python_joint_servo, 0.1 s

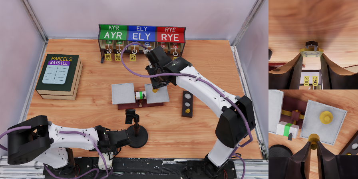R joints 38 99 88 -49 6 15, 326 -66 171, 47 20 -86, 38 -93 -1, 12. L joints -72 79 29 -35 -19 107, 149 139 16, 34 2 -94, -4 100 1, 31. Camera -164 16 965, 50 1 -86, 2 -100 0
right.servo_j([0.663, 1.727, 1.528, -0.863, 0.113, 0.260])
right.gripper.move(0.012)
left.servo_j([-1.256, 1.384, 0.502, -0.603, -0.339, 1.871])
left.gripper.move(0.031)

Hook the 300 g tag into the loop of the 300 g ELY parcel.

right.servo_j([0.518, 1.532, 1.316, -0.843, 0.030, 0.094])
right.gripper.move(0.000)
left.servo_j([-1.017, 1.044, 0.517, -0.806, -0.316, 1.921])
left.gripper.move(0.019)
